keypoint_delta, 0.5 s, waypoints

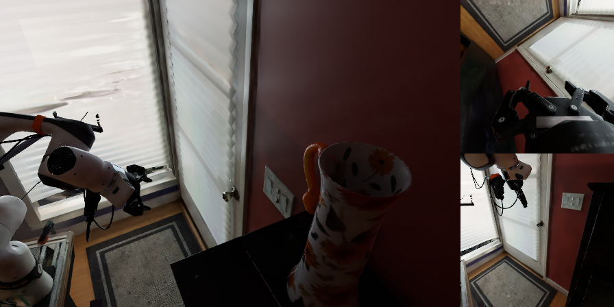R -254 721 727, 38 79 47, -6 -49 87, 88. Camera 1178, 0 60 80, 100 -1 0

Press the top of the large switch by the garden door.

R696523543550450580566372507
